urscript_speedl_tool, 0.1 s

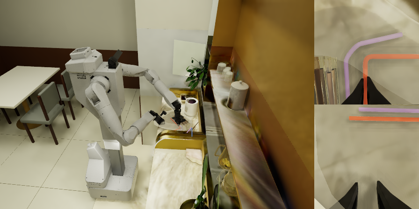R 63 1339 1624, 56 76 35, 53 0 -85, 25. L 213 1330 1575, 11 97 -21, -87 0 -49, 5. Base. Camera 1355, 0 56 83, 100 0 0

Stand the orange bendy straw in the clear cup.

speedl(in_tool([0.002, 0.000, -0.003, 0.00, 0.00, 0.00]), a=5) # right
rq_move(185) # right
speedl(in_tool([0.043, -0.069, -0.149, 0.02, 0.45, -0.02]), a=5) # left
rq_move(255) # left
set_base([0.000, 0.000, 0.00])
